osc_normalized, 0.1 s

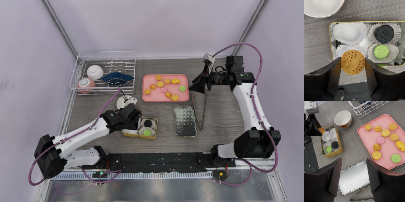R 306 -176 282, 33 88 -36, 88 -42 -22, 50. L 181 144 104, 53 -10 -84, -18 -98 1, 47. Camera -169 15 944, 50 1 -86, -1 -100 -2

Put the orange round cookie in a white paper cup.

[0.000, 0.000, 0.000, 0.000, 0.000, 0.000, -0.10, -0.019, 0.002, -0.010, -0.003, -0.001, -0.005, 0.21]
